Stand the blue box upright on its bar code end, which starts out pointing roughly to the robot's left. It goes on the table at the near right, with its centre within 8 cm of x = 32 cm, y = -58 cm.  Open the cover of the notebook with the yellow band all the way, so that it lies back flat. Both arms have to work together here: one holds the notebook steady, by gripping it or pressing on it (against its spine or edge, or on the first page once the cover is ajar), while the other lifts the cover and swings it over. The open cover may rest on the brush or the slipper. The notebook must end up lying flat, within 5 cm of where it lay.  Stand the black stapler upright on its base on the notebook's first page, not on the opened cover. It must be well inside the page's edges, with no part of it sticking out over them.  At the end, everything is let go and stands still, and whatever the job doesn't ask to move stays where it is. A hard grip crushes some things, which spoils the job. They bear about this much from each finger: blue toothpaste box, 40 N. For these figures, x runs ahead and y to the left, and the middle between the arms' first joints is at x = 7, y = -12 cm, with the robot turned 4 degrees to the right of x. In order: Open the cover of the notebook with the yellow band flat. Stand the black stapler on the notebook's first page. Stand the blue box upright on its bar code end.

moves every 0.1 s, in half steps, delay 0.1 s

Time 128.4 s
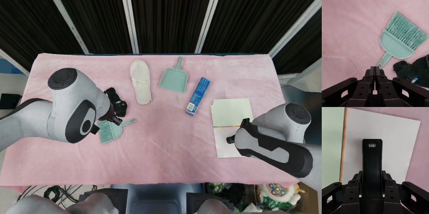C568 R593697291499600501518501402027e569550217 L454671303514599500419511557001e416550204

R506536500
R507530501
R508526500
R508524500
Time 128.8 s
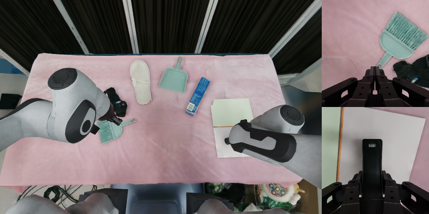C568 R593702291499600501518501402027e566550225 L454671303514599500419511557001e416550204

R507518501
R507516501
R504518504
R503514506
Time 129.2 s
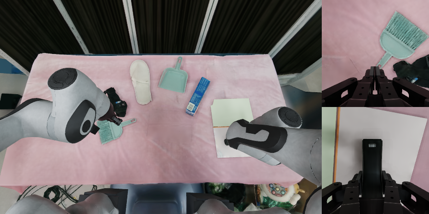C568 R594704291499600501518501402027e564551229 L454671303514599500419511557001e416550204

R503510506
R503506506
R503506506
R503506506
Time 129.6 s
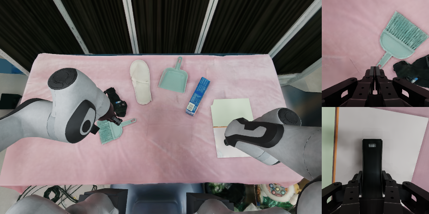C568 R594705291499600501518501402027e563551231 L454671303514599500419511557001e416550204

R503506506
R503506506
R503506506
R503506506
R503506506497500497533
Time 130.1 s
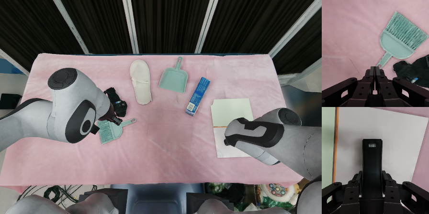C568 R594705291499600501518501402027e563551231 L454671303514599500419511557001e416550204

R503506506497500497533
R503506506497500497532
R503504506497498497523
R501502504499500499514
